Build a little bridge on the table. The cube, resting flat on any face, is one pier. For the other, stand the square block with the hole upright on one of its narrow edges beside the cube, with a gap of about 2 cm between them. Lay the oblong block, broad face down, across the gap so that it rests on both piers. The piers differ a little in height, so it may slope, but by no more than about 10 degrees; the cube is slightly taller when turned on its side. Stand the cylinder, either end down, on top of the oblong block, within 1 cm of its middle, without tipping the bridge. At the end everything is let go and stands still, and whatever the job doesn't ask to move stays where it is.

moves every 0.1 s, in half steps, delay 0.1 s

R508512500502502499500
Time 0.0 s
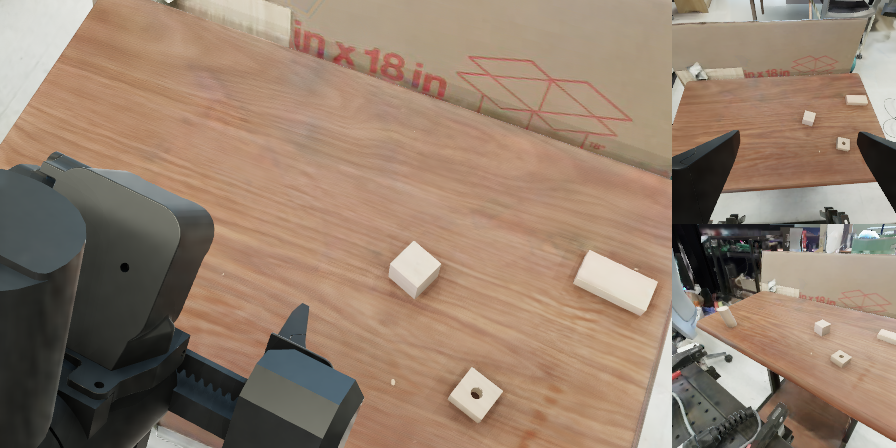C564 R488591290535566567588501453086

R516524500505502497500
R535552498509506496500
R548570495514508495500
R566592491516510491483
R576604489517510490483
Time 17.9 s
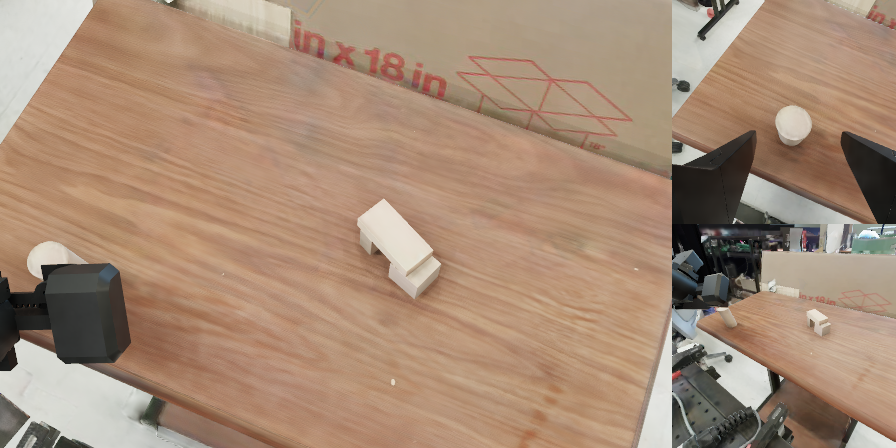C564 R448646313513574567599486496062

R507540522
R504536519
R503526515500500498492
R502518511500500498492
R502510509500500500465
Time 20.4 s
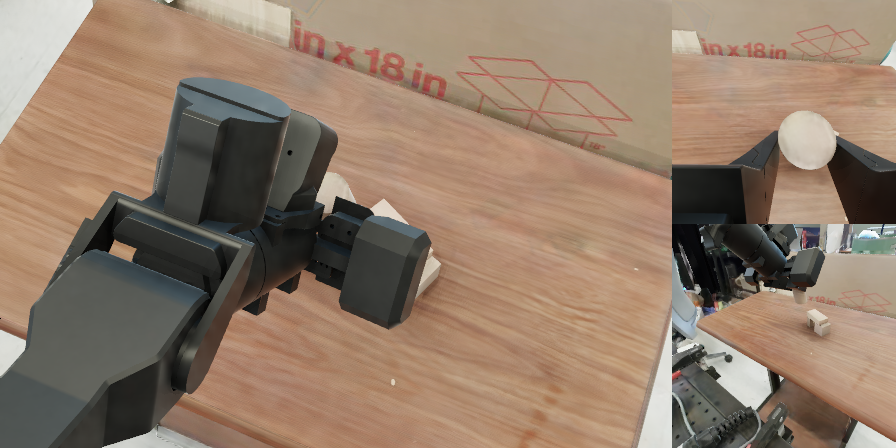C564 R505634321543570557586486452028

R547520509493508503500
R521520507495504503500
R510514502
R502504500
hold
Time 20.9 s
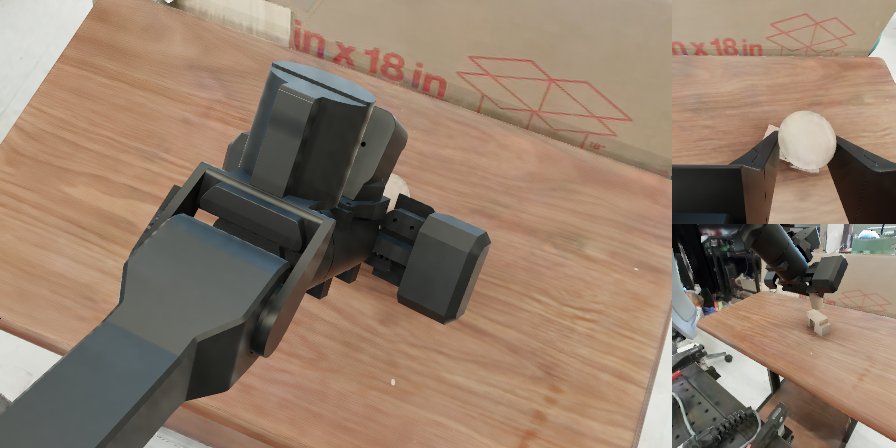C564 R513638322545573552584485448028

hold
hold
R501510502
R503518505
R505522505
R503522505500498498500
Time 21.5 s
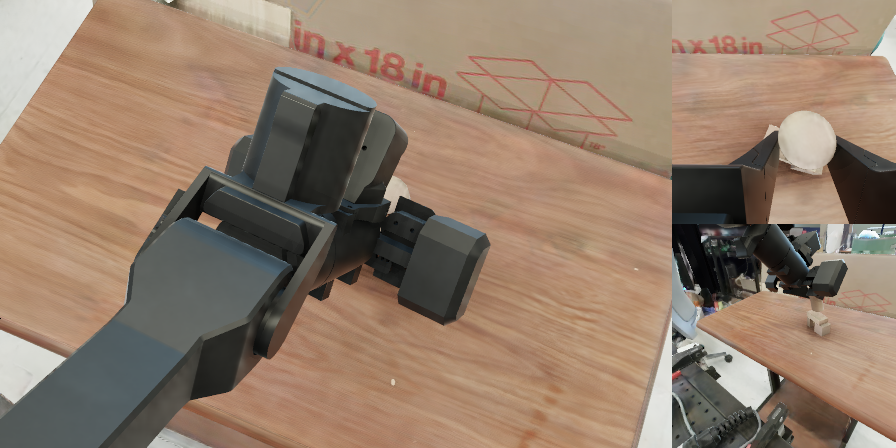C564 R514641322545573552584485448028

R503516505
R501514502
R500508502
R500506502
R502504500500500500531
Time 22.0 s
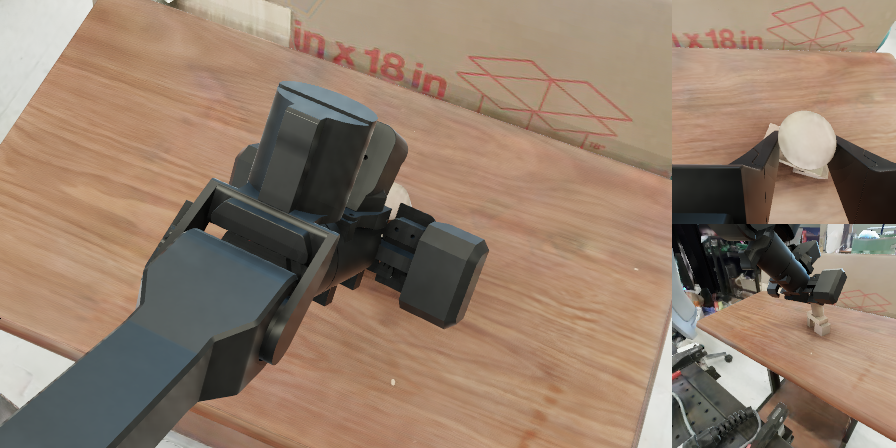C564 R514643323545572552584485448028

R502502500500500500531
R500502500500500500521
hold
hold
hold
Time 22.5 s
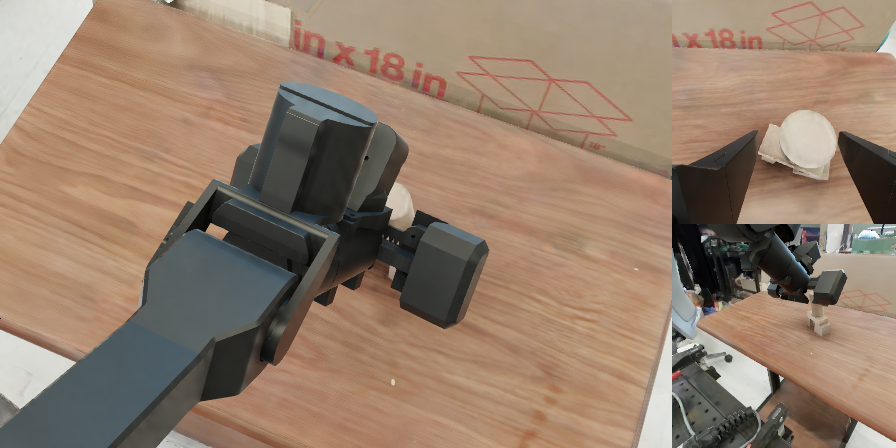C564 R514644323545572552584485448058

hold
R497494497
R495486495
R491470488
R484456482
R479444477
R477436474
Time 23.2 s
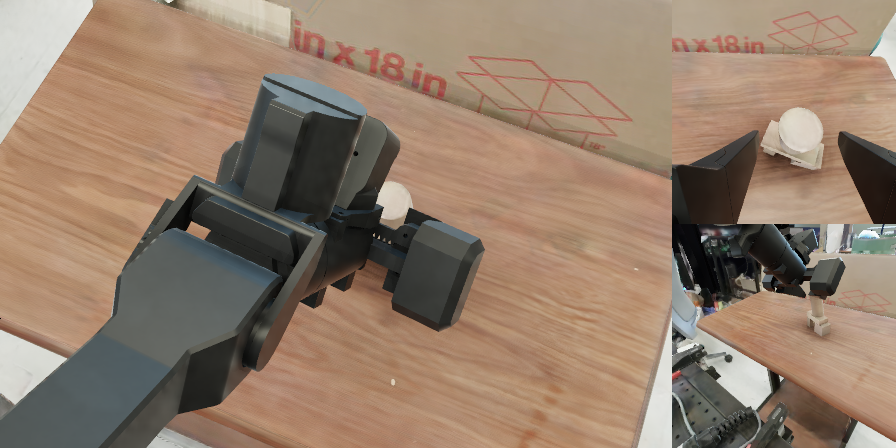C564 R511636320545572553584485449058

R477440474
R481444477
R486458482
R491470488
R495486495
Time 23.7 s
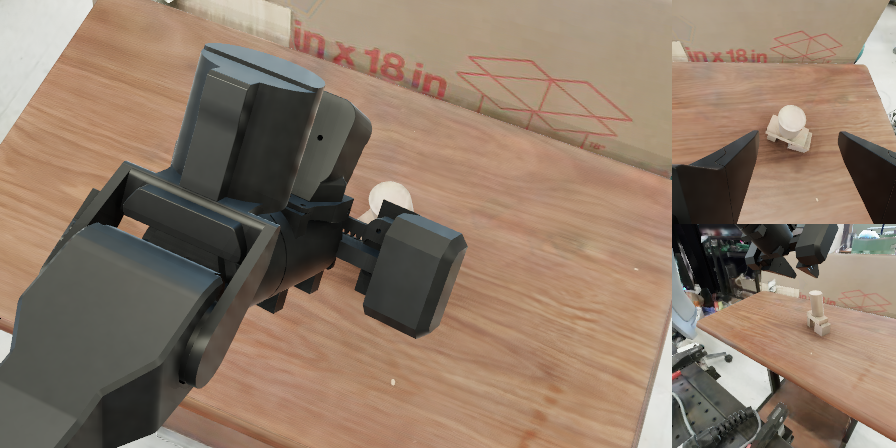C564 R507624315545572553584485449058

R498496500
hold
hold
hold
hold
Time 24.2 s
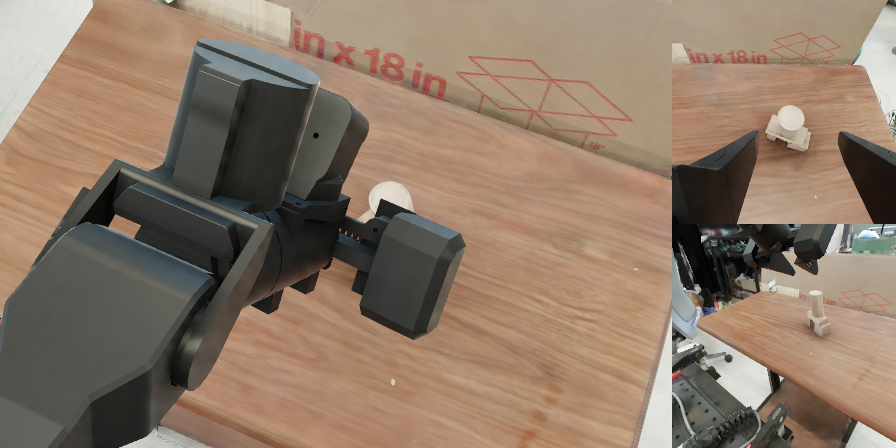C564 R507623315545572553584485448058

hold
hold
hold
hold
hold
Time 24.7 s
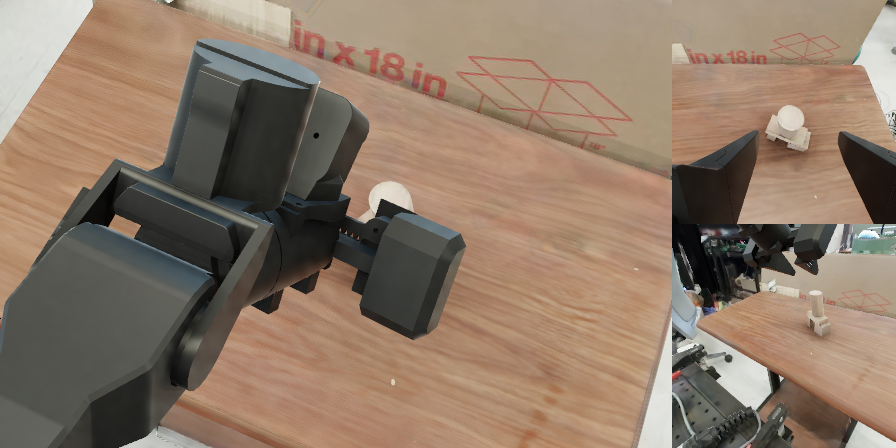C564 R507623315545572553584485448058

hold
hold
hold
hold
hold
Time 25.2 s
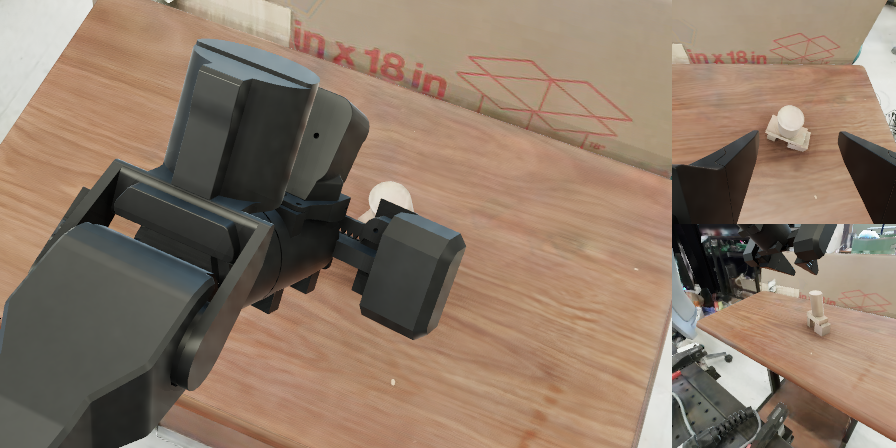C564 R507623315545572553584485448058

done
